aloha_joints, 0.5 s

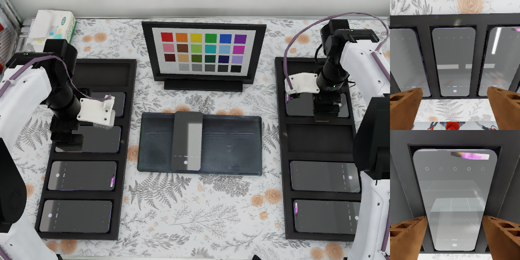R joints 1 137 115 -68 0 -89, 466 -301 31, 0 0 -100, 100 -1 0, 75. L joints -2 109 86 -67 -1 89, 357 296 92, -1 -1 -100, -100 0 1, 88. Camera -6 -3 863, 42 3 -91, 2 -100 -2
[-0.031, 1.910, 1.503, -1.164, -0.013, 1.556, 0.90, 0.010, 2.391, 2.014, -1.188, 0.003, -1.560, 0.77]

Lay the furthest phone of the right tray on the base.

[-0.031, 1.910, 1.503, -1.164, -0.013, 1.556, 0.90, 0.014, 2.256, 2.004, -1.182, 0.005, -1.550, 0.63]
